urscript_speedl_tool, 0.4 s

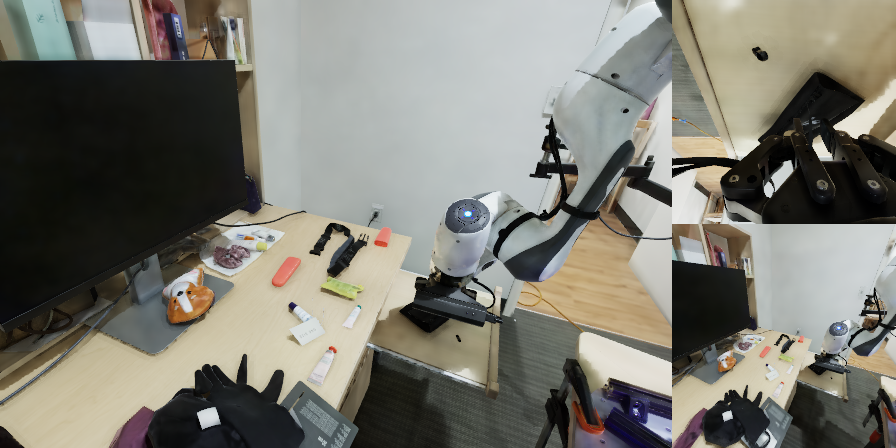R 282 547 645, 15 90 40, -94 0 35, 26. Camera 550, 2 46 89, 100 -5 0

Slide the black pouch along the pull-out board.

speedl(in_tool([-0.121, -0.029, 0.036, 0.19, -0.01, 0.40]), a=5)
rq_move(129)
